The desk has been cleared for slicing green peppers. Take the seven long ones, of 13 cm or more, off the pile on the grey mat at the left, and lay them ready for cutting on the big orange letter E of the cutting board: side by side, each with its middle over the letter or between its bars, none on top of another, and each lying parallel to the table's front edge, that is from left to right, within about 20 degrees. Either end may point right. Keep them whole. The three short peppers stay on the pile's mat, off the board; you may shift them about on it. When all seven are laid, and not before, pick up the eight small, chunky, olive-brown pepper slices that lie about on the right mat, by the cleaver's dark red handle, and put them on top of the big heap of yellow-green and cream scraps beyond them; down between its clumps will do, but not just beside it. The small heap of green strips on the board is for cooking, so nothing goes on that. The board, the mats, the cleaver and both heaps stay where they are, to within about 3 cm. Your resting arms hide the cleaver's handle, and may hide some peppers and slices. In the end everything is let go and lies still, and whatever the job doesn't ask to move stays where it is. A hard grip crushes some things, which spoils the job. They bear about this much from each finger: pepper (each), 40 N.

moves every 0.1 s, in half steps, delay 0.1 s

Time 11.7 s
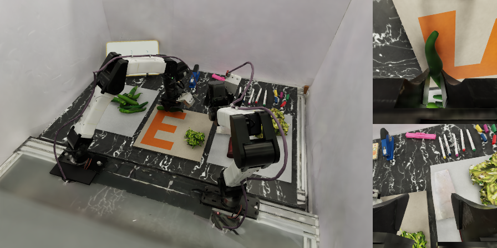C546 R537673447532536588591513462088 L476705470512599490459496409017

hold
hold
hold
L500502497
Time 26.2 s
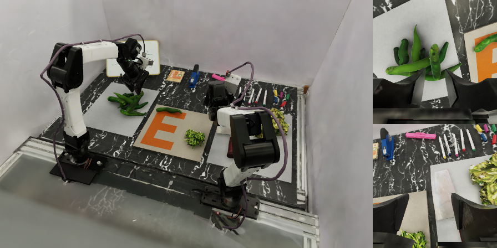C546 R537673447532536588591513462088 L437686483521593529582499443038

L501504498
L500504497
L500504497
L501504498
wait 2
L504518508
L508532516
L508552516
L506574512
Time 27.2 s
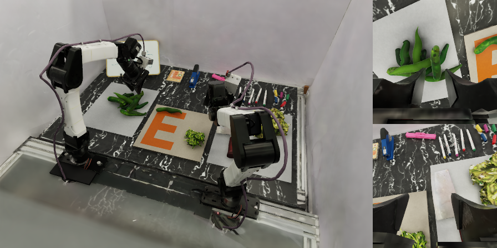C546 R537673447532536588591513462088 L437686485522592532582500443038

L503576502
L502564501
L503544502497500500500
L502534504
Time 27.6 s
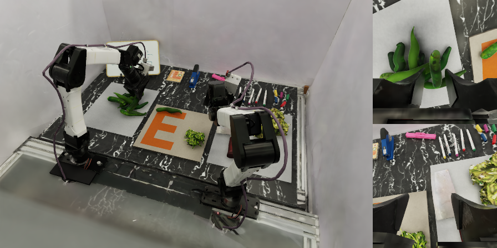C546 R537673447532536588591513462088 L437694484521593530582500443038

L503530502
L502528501
L502524501493500503500
L500522500493500503500
